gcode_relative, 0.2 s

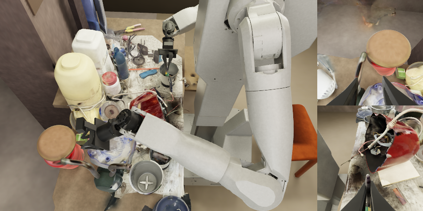R 244 -113 193, 2 89 -45, 100 -1 1, 7. L 539 384 355, 82 11 -57, 13 -99 0, 36. Camera 270 739 1152, 1 -54 -84, -100 -2 0

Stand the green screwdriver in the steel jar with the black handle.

T1 G91 G1 X-0.3 Y-0.6 Z-5.2 A-0.1 B0.2 C-0.3 S0.0
T2 G91 G1 X0.0 Y0.0 Z0.0 A0.0 B0.0 C0.0 S36.1
